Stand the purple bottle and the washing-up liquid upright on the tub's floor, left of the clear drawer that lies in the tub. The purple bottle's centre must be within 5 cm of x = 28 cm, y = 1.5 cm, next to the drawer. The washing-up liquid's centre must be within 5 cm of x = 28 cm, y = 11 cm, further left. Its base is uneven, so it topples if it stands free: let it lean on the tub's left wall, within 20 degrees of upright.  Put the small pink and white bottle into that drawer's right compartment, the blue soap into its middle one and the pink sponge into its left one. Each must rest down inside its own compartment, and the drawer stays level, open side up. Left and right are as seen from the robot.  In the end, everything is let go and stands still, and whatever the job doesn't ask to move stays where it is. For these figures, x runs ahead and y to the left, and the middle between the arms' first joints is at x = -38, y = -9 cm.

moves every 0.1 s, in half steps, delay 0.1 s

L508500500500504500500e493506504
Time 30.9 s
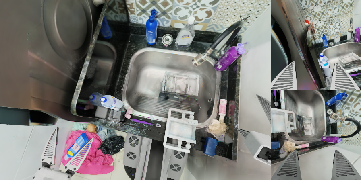C573 R581625260510581558525442578119e541542133 L429626244520539590591526468119e407635099

L533496499502514500500e473520518
L563492496506530499500e445540539
L590490490508544500500e423558565
L610488479509554504500e406564591
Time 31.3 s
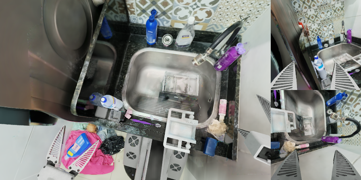C573 R581625260510581558525442578119e541542133 L437625244533537587586526456119e400639105

L621490466511562512500e398560618
L623496455510564518500e399548642
L616504449510564524500e407526659
L597514447510560533500e420500664
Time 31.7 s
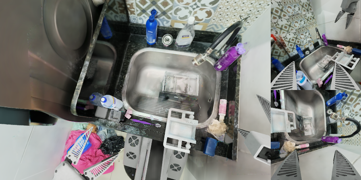C573 R581625260510581558525442578119e541542133 L461626237563538568558534426119e382648127

L576524448509554539500e436476660
L555530455508544543500e453450646
L533530466508534543500e469432626
L515526476507524541500e482426601
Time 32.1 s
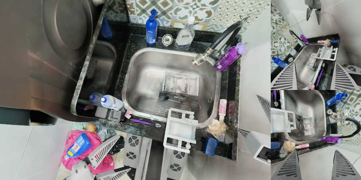C573 R581625260510581558525442578119e541542133 L475632228571554545519547414119e370643156

L505520485506516536500e492428574
L498514492504510528500e499438549
L498508498504504518500e500460529
L498502500502500508500e501482512
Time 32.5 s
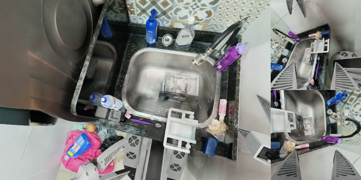C573 R581625260510581558525442578119e541542133 L476636225562568539498551414119e368632170

hold
hold
hold
hold
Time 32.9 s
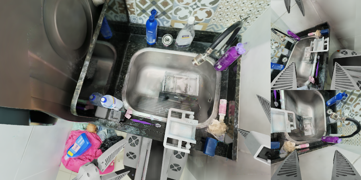C573 R581625260510581558525442578119e541542133 L476636225561569539497551414119e368630172

Le500502500
L500500502e500502502
L503500503500502500500e501504506
L505500503e500504508
L507498503500504498500e500504510
L509500504e501506514
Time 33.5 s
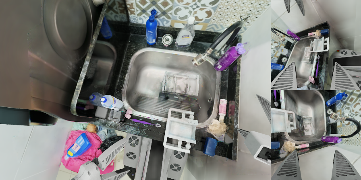C573 R581625260510581558525442578119e541542133 L476637226561569538497550414119e368630173

L510498506e502504518
L510498508500504500500e503502520
L512500508500506500500e503502522
L514498509502506500500e503502524
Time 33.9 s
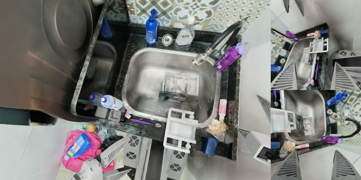C573 R581625260510581558525442578119e541542133 L478637227562570536495549413119e369630177

L515496511502506500500e504502528
L515496513502506500500e505500530
L517496511502506500500e505498532
L517494511500506500500e505496532
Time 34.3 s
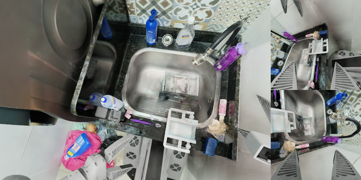C573 R581625260510581558525442578119e541542133 L481638229563571532491547412119e369629182

L518492514502506500500e506492534
L518494516502506502500e506490534
L518494514502506502500e508486535
L518492514503506503500e508484535
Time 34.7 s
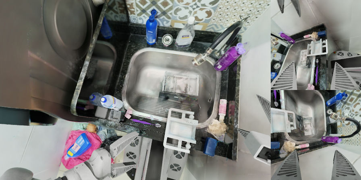C573 R581625260510581558525442578119e541542133 L484639231563572528487545412119e371627189

L518492514503506503500e508480535
L517488519505506503500e510478533
L514492517503506503500e509476531
L515494513501506506500e509472531
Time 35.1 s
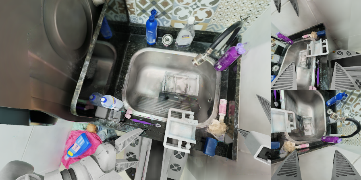C573 R581625260510581558525442578119e541542133 L487640234562575525482544412119e372623196

L515494513501506506500e511466530
L512488518506504507500e510466526
L510492516504502507500e510464524
L506490517506502507500e509464521
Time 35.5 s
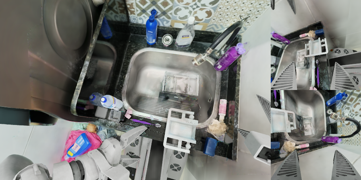C573 R581625260510581558525442578119e541542133 L490642236558579521477540411119e375617202

L504492519504502507500e508464517
L504496516502502510500e509460514
L502490516504500509500e509458510
L500486518506500507500e508460506
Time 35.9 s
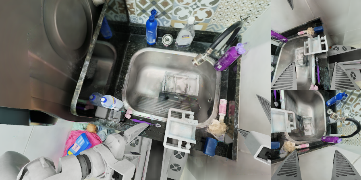C573 R581625260510581558525442578119e541542133 L490643239553583519473537411119e377609206

L496490519506498507500e507464503
L495496515504498509500e507462503
L493494516504498509500e506460499
L492490518506498507500e505462495
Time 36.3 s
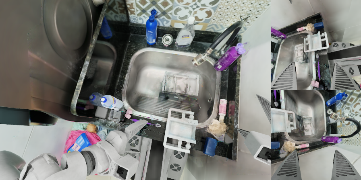C573 R581625260510581558525442578119e541542133 L489644242547586520472535411119e378602207

L489490517506496507500e505466493
L487494515504496507500e505466493
L485492516504496507500e504466491
L487492513504496507500e504468489
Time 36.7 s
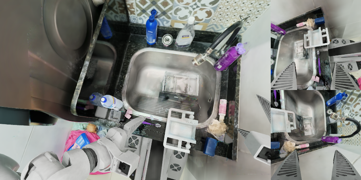C573 R581625260510581558525442578119e541542133 L486645245541589521473534410119e379595206

L486492511504496507500e503470487
L487492513505496505500e501474485
L484492512503496505500e501480485
L484494512503496505500e501480485
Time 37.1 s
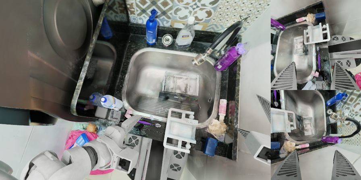C573 R581625260510581558525442578119e541542133 L483645247535591523474532409119e380590205

L486496509503496503500e501482485
L488494509505496503500e499484486
L490496509503496503500e499486488
L489496507e500488490
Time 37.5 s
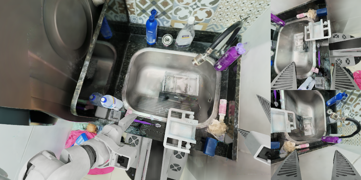C573 R581625260510581558525442578119e541542133 L480646248531592524476532408119e380587202

L489496507502498502500e500490490
L493496504502498502500e500492490
L495496503e501492494
L497498503500498502500e501494496
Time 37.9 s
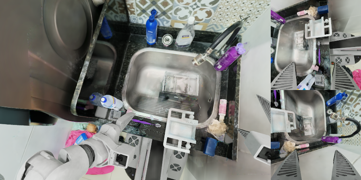C573 R581625260510581558525442578119e541542133 L478646249530592525478532408119e380585200

L498500502e502494500
L498500500e500498500
hold
hold
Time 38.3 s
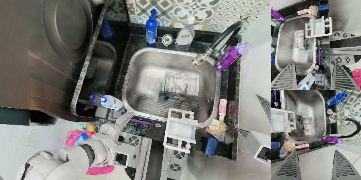C573 R581625260510581558525442578119e541542133 L477646250529592525479532408119e380584200

hold
hold
L502502500e502496502
L505504497499504504500e510486510
L510510491494508510500e523470519
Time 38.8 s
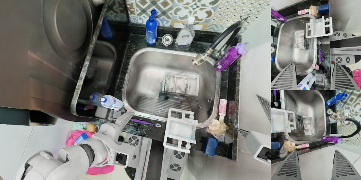C573 R581625260510581558525442578119e541542133 L477646250528593525478532408119e381583201

L517514492493510514500e540452530
L519514494492510520500e553440535
L519522492491510525500e570428537
L515528494490510529500e584424536
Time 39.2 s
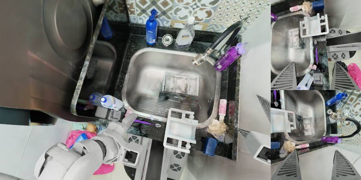C573 R581625260510581558525442578119e541542133 L480649248519596518471523407119e388575206

L510530500491510533500e599422529
L501532506494508536500e612422524
L493532516497504540500e624426515
L485530524500500543500e637432506
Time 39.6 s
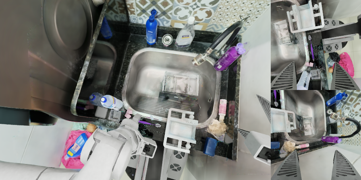C573 R581625260510581558525442578119e541542133 L480656249497599512463510408119e408561211

L477526532502498545500e642442494
L468520540506496544500e642456484
L462510550509494541500e638468475
L457498555513492540500e634480467
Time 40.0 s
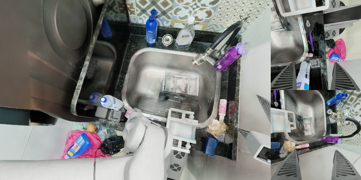C573 R581625260510581558525442578119e541542133 L474661256468594512465500406119e434551211

L458486561517492537500e627492465
L462478560520494534500e615502464
L465470555519494530500e601508465
L470468550518494527500e587514468
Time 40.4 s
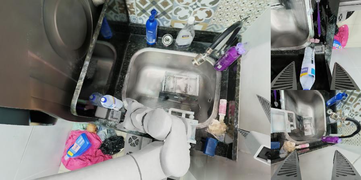C573 R581625260510581558525442578119e541542133 L466659268445581520471503404119e457549205

L477468542515496521500e569514472
L484474530512498516500e550512478
L492484518506498509500e530508487
L497494507e515504494
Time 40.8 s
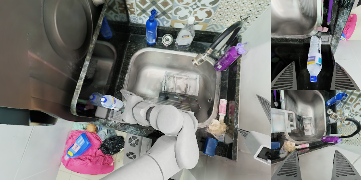C573 R581625260510581558525442578119e541542133 L461653276434571525473509404119e469551200

hold
hold
hold
hold
hold
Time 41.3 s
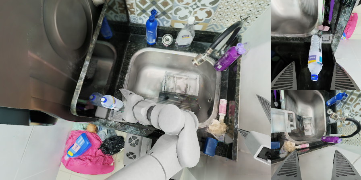C573 R581625260510581558525442578119e541542133 L461653276434570526473509404119e471552200

hold
L472528513e489506525
L421580532498498502500e469518571
L406596528495496505500e464526586
L444560507495498503500e479518552
